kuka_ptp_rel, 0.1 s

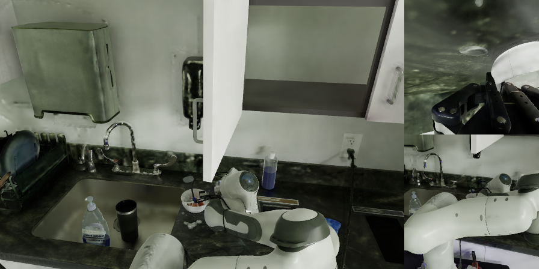R joints 83 -75 -111 -130 -80 163 2, 599 -85 39, 60 42 -68, -39 90 21, 9. Camera -404 -139 835, 89 7 -45, 7 -100 0

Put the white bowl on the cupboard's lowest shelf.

PTP_REL {A1 -0.39, A2 0.21, A3 0.77, A4 -0.33, A5 0.39, A6 -0.44, A7 0.15}
GRIP(0.0)
